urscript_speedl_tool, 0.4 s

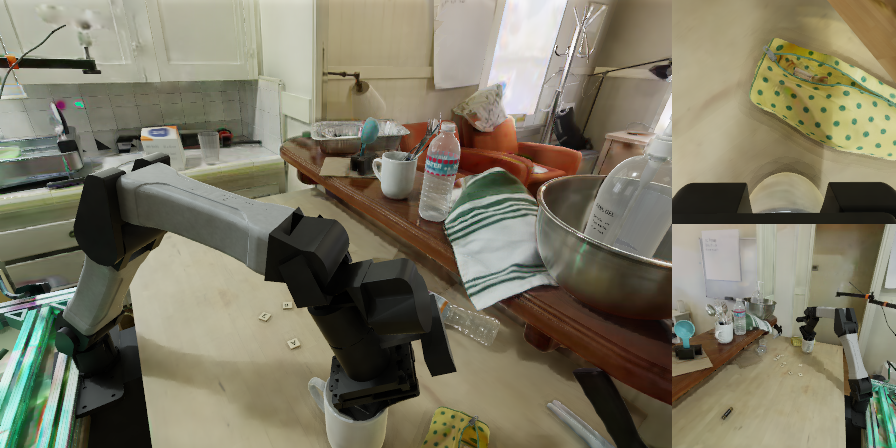R 46 429 282, 43 90 -3, -9 1 -100, 15. Camera 488, 1 47 88, 100 -3 0

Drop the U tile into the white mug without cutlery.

speedl(in_tool([0.001, 0.001, -0.001, 0.00, 0.00, 0.00]), a=5)
rq_move(223)
